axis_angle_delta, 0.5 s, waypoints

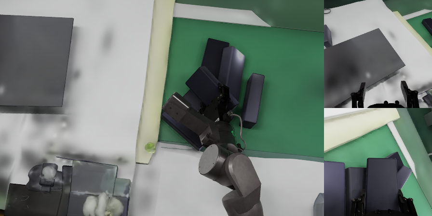R 508 -66 72, 79 8 -61, 56 -52 65, 59. L 363 439 269, 74 -32 -59, -39 -92 2, 70. Camera 166 25 995, 31 3 -95, 11 -99 0

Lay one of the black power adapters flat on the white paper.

right position: 0.1 0.1 1.5; rotation: 0.81 0.58 0.04 2.4; gripper: 1.9
